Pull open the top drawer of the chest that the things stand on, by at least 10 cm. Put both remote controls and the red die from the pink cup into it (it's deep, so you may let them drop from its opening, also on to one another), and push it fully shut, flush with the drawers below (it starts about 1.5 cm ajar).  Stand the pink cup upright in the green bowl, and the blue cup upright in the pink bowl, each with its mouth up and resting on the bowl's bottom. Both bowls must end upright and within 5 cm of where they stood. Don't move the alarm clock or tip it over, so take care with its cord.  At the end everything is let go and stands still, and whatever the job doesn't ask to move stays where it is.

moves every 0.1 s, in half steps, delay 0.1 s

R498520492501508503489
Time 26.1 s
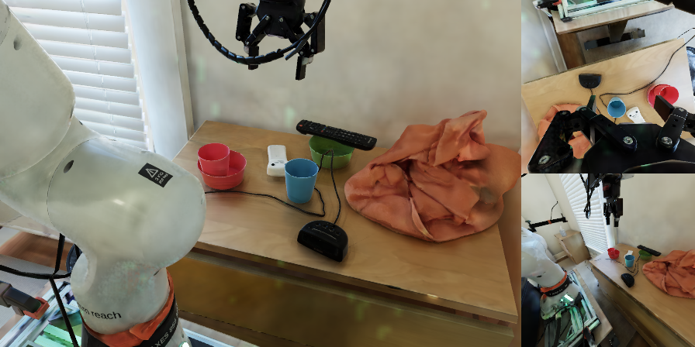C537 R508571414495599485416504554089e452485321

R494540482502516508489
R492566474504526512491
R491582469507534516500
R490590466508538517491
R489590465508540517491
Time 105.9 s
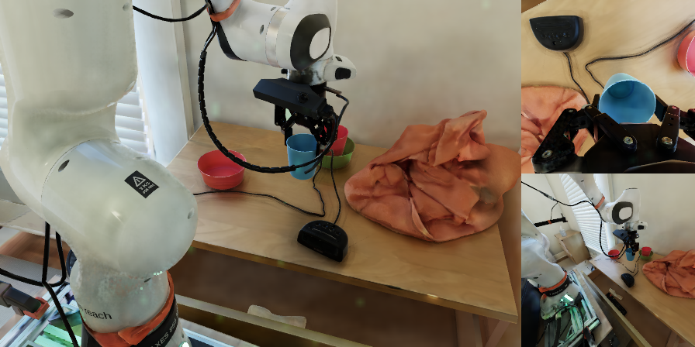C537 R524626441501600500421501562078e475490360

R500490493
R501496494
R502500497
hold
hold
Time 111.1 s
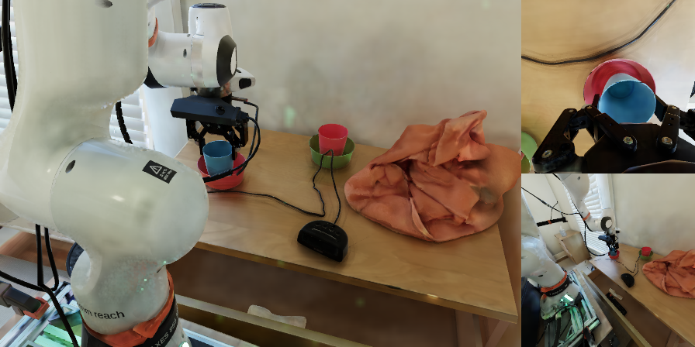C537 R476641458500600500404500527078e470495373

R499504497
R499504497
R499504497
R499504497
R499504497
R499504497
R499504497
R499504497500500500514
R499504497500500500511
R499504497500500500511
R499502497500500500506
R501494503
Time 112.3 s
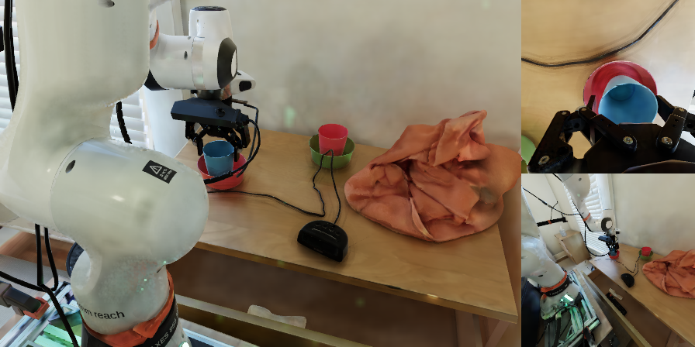C537 R476643457500600499404500527089e470495374

R501488505
R501486505
R501488503
R501490498
R499492497
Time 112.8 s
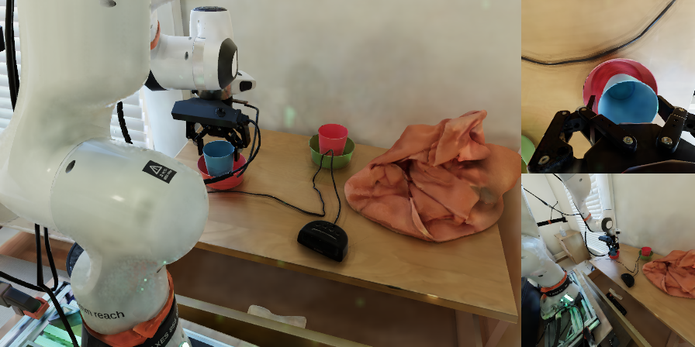C537 R476643458500600499404500527089e470496375

R499492495
R499478495
R498464492
R496450491
R495440485
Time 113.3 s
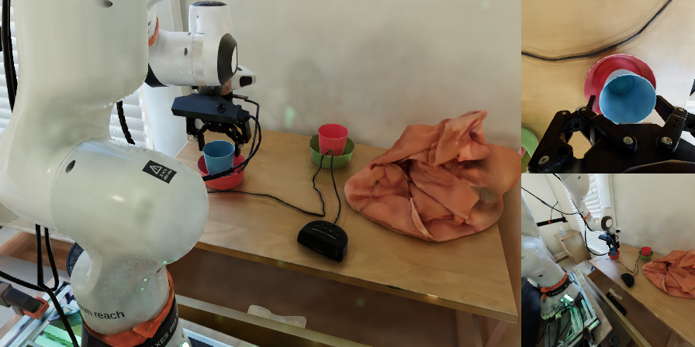C537 R476640459501600501404500527089e469494373

R498432473495500504491
R503430460496500507491
R514452436496498510483
R524478414497498512491
R529500398496498514482
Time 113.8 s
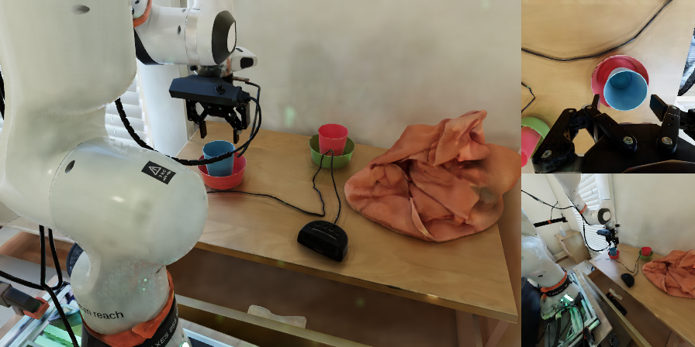C537 R478629456500600502404500528074e466490364

R530512394497498517490
R530514397500496516492
R532514402502496515500
R534514406503498514490
R533512408504498512490
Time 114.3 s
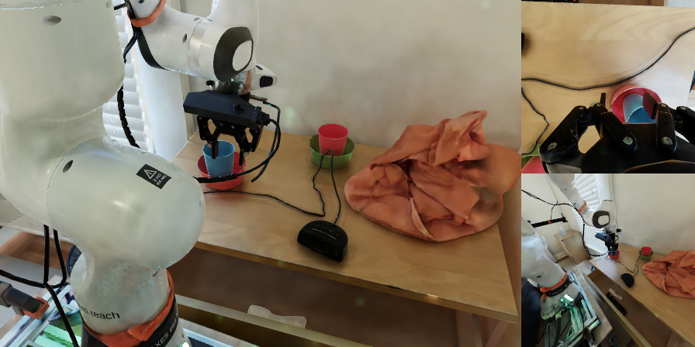C537 R484631438491600499405492529059e464487355

R534512410506498513481
R533512412506498513490
R533512412506498513482
R533512412506498513491
R533512412506498513492
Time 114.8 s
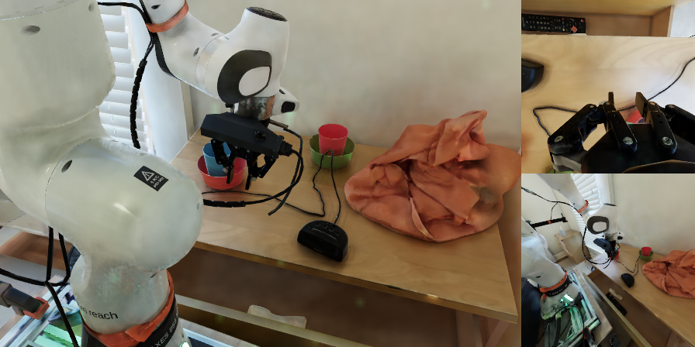C537 R490634421484599500406484530034e463486349

R533512412506498513500
R532512414505498515490
R529510414505498515490
R529510414504498516482
R526508415506498518490
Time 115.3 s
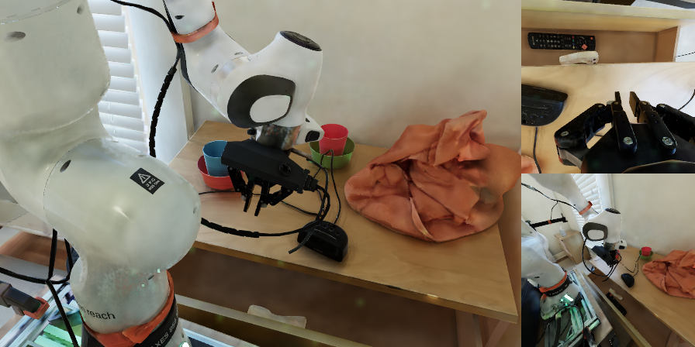C537 R498638405478597501407478530019e464485345

R525510417506498518481
R523512416506498518490
R518516417507498516491
R516520416507498516500
R511528417505498515500
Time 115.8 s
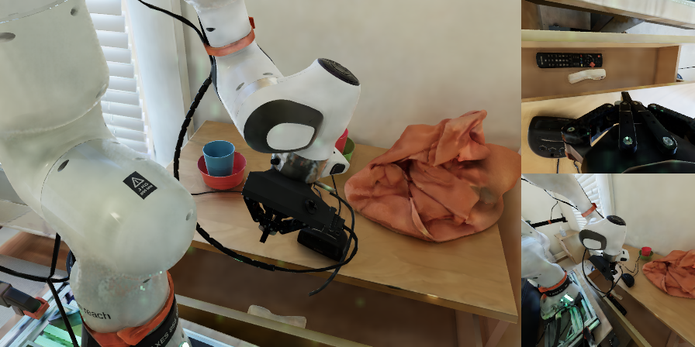C537 R503641388470595502409471530000e467485343

R507534415505498515500
R502542417503498514500
R499548417504498512500
R498554419504498512500
R500556423505500510500
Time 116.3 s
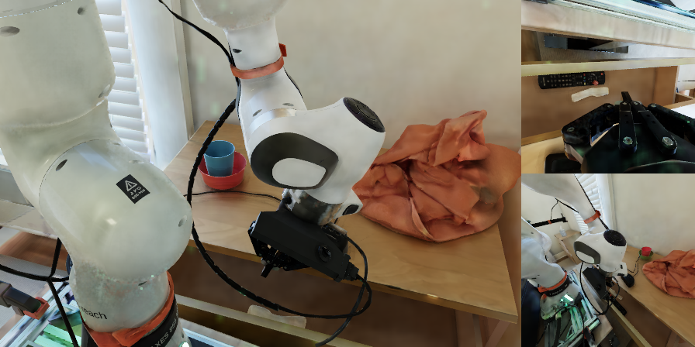C537 R503647372463593503411464529000e473486343

R504544444504500505500
R505542449504500505500
R506538456
R507536458
R508532460
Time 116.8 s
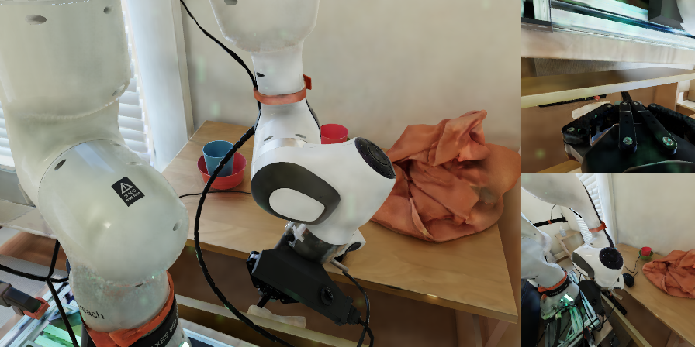C537 R502654362459591504413460529000e480488348

R508528465503500502500
R509524470
R510522476
R513522480
R514520481
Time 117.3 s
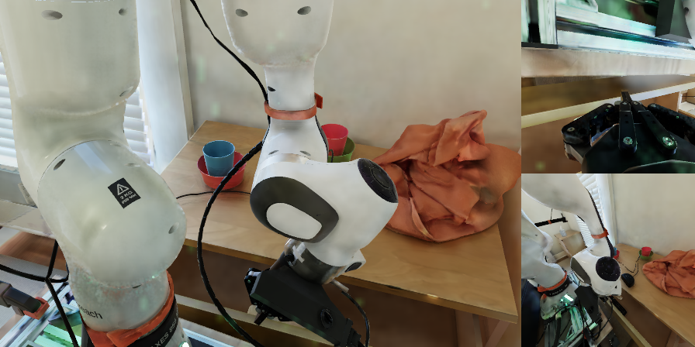C537 R500657357458590504414458529000e485490350

R514520481
R515518483
R515516488
R514512492
R515510495
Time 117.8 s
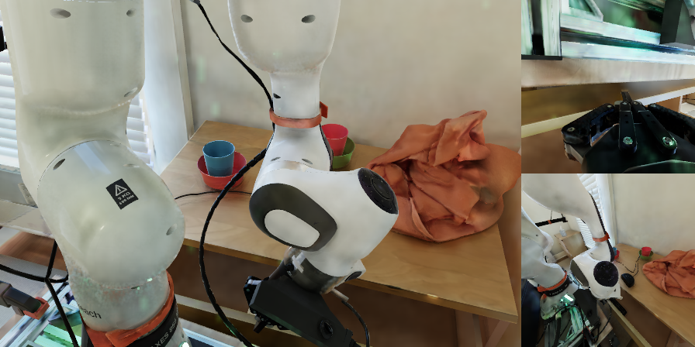C537 R500659354457590504414458529000e487491351

R515508498
R515508498
R514508497
R508506498
R503504499
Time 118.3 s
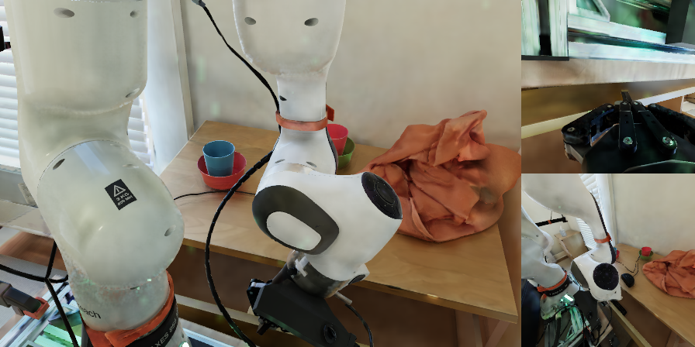C537 R502660354458591506414458529000e488491352

hold
hold
hold
hold
hold
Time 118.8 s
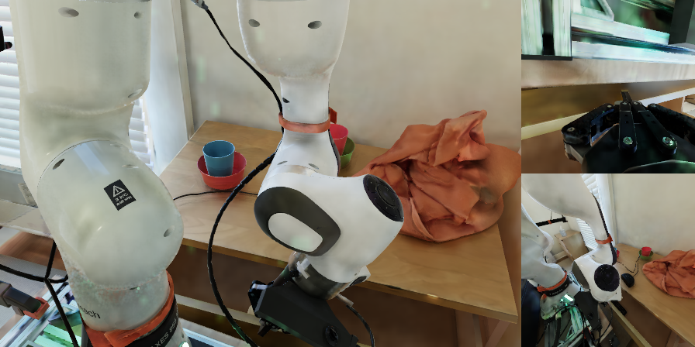C537 R502660354458591505414458528000e489492353

hold
R499516502
R501532503
R499550502
R501564498
R503562499
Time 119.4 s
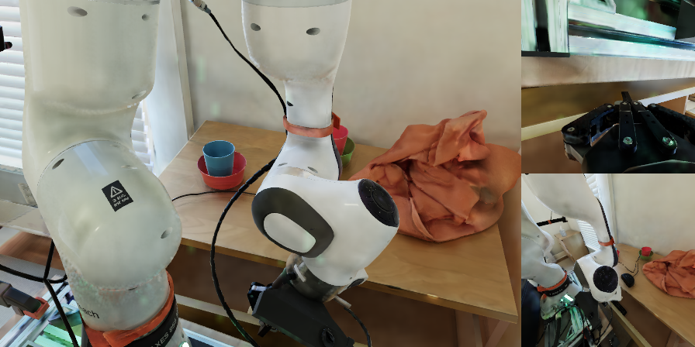C537 R502663355459591507413459529000e492494355

R505556503500498504500
R507538511
R510524518
R513512522
R510506525503498499500
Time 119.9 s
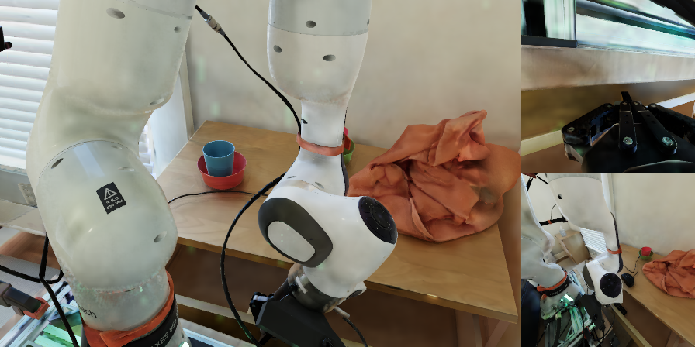C537 R503671356458591506414458529000e501501361

R511504532508500498500
R512504542514500497500
R518504563522500495500e506506501
R525504578530500493500e510506499
R527504589536498491500
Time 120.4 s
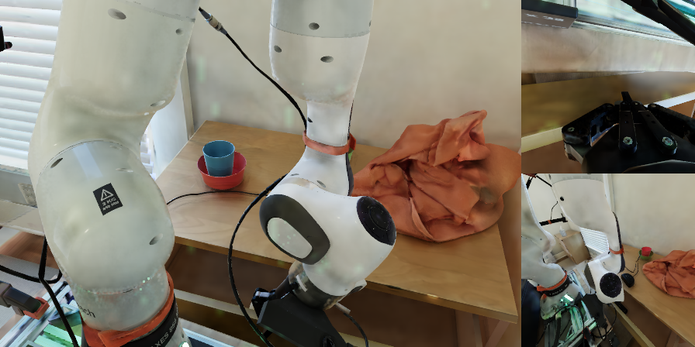C537 R504672361461591512413459526000e502501361

R529504598540498492500
R532504601542498493500
R532504601544498494500
R525502581533500497500
R522502572528500496500
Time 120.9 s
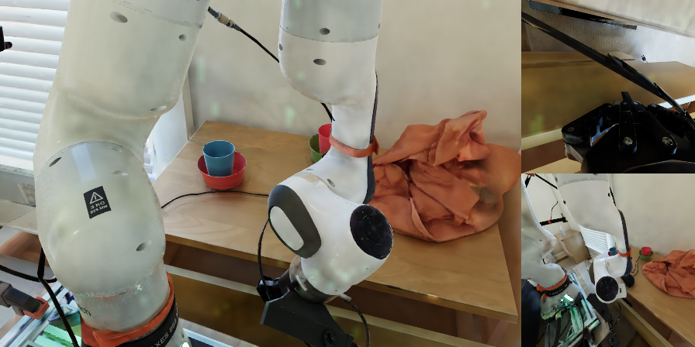C537 R508672374467589530410460517000e504503359

R519502565525500497500
R513500552522498499500
R511498547516500500500
R510498541513500501500
R508498540511500502500
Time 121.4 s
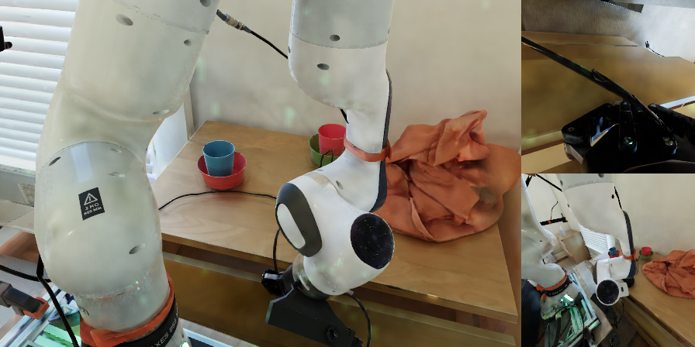C537 R510673380469587538409461514000e507504359

R508498540511500502500
R509498543511500502500
R509496543511500502500
R509496543511500502500
R508496545511500502500
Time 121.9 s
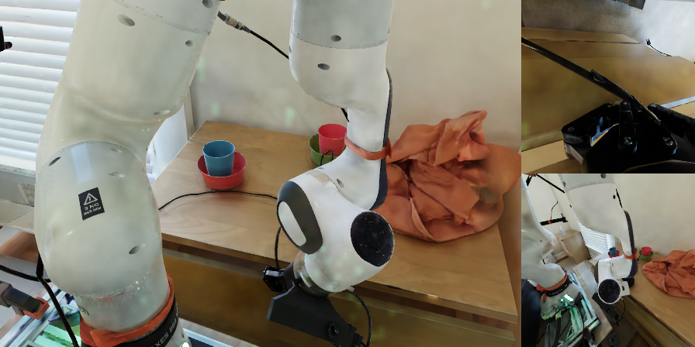C537 R511673382469587539409462513000e507505359

R508496545511500502500
R510496546511500502500
R510496546510500504500
R510496546510500504500
R508496540508500502500
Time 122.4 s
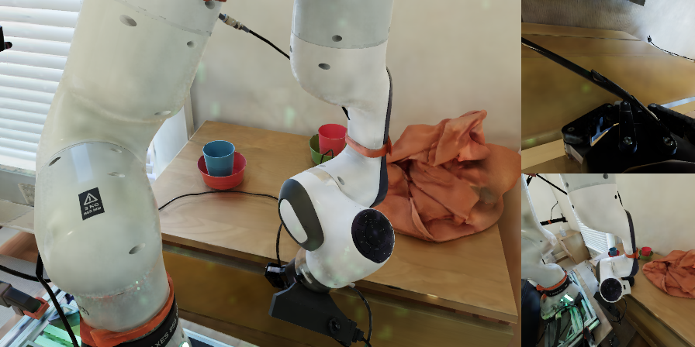C537 R512673385469586540408462512000e507505360

R506496536508500502500
R505496531506502501500
R504496528505502503500
R504496528505500503500
R502496527505500503500
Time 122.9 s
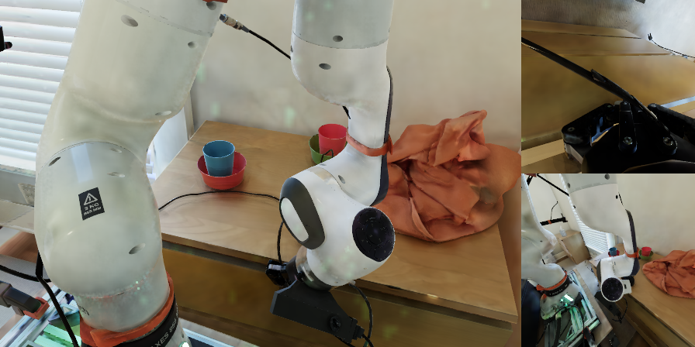C537 R512673387469586541408462512000e508505360

R503496525505500503500
R501496522
R501496517
R501496517
R501496517
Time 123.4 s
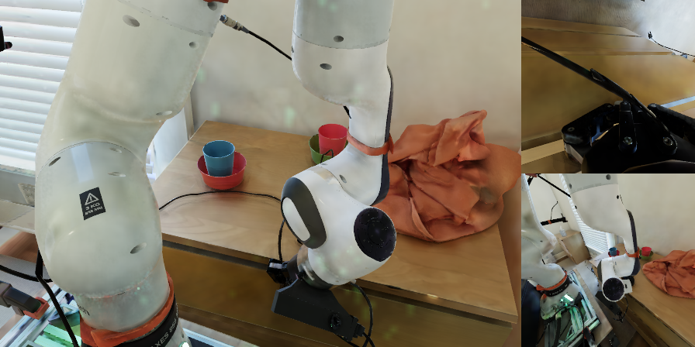C537 R513673388469585542408461511000e507505360

R501496517
R501496517
R501496517
R501496517
R501496517
R501496517
R501496517
R496488500
R490482482501502503500
R484454469496502502538
R479426457490502501538
R475392449485500498540
R470366446482500496540
R467370450484502495540
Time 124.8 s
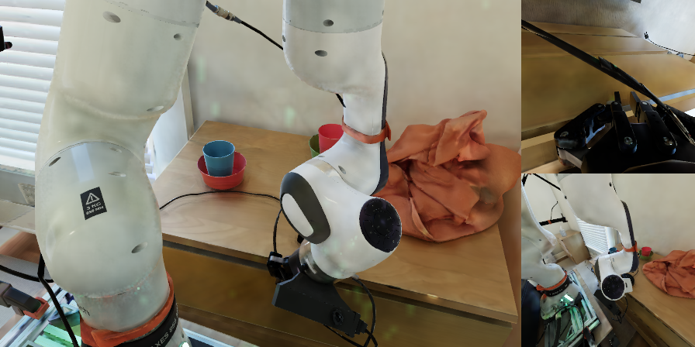C537 R513666386468586540409460513025e501500357

R465384453485502493540
R467420459490502496540
R470454461492502498540
R475478464494502499531
R479494466495500501522
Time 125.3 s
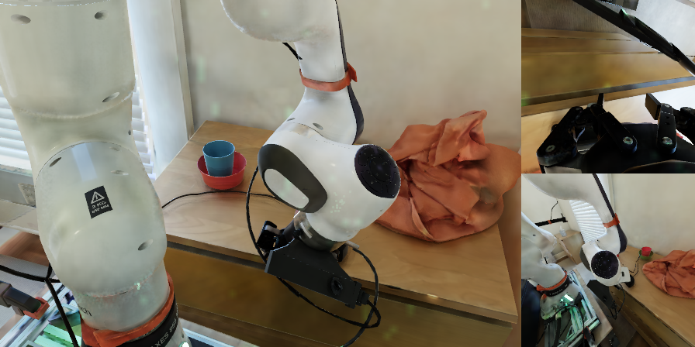C537 R511650384471589536408463516071e481488349

R482498468495500501513
R484498472
R489498477
R492496486
R498496492
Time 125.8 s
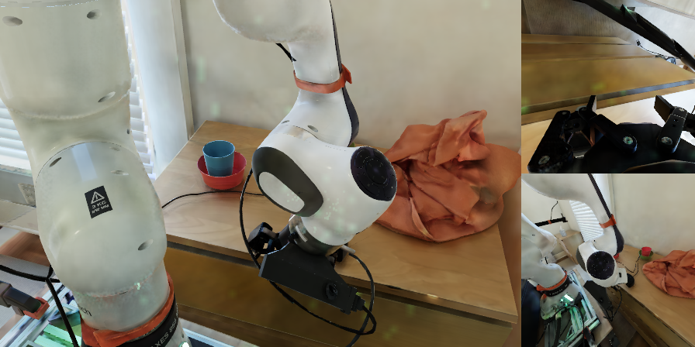C537 R508650380470589534409462517089e479488347

R502496497
R503498499
R504502500
R503504499
R503504499
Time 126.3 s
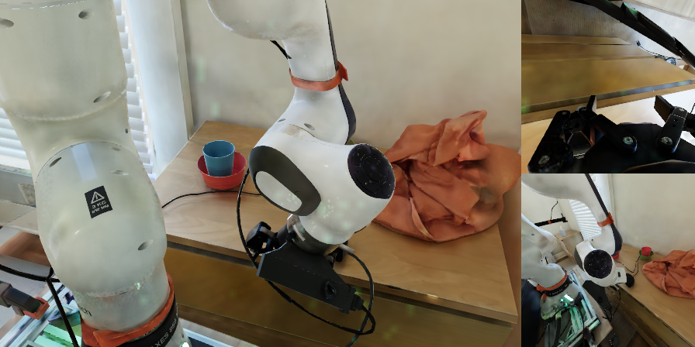C537 R508649380471589534409463517089e477487346

R503504499
R503504499
R503504499
R503504499
R503504499
R501504498
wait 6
R502500504
R502500504
hold
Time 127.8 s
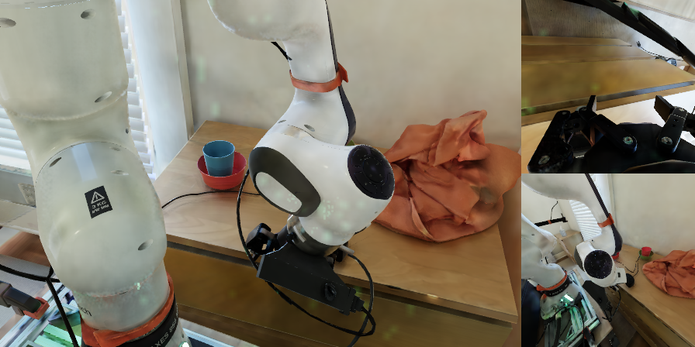C537 R508650379471589534409463517089e478487347

hold
hold
hold
hold
hold
